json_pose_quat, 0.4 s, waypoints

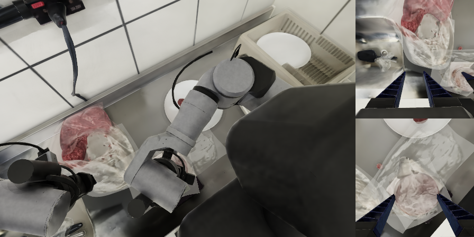R 227 75 60, 22 -27 -94, -77 -64 0, 103. L 310 328 153, 26 0 -97, 0 -100 -1, 51. Camera 111 129 750, 35 -24 -91, -56 -83 0
{"right": {"position": [0.227, 0.075, 0.060], "rotation": [0.075, 0.891, -0.418, 0.158], "gripper": 0.103}, "left": {"position": [0.310, 0.328, 0.153], "rotation": [0.003, -0.991, 0.001, -0.131], "gripper": 0.051}}

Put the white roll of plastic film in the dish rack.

{"right": {"position": [0.228, 0.076, 0.110], "rotation": [0.071, 0.893, -0.416, 0.157]}, "left": {"position": [0.311, 0.328, 0.153], "rotation": [0.001, -0.991, 0.007, -0.130], "gripper": 0.052}}
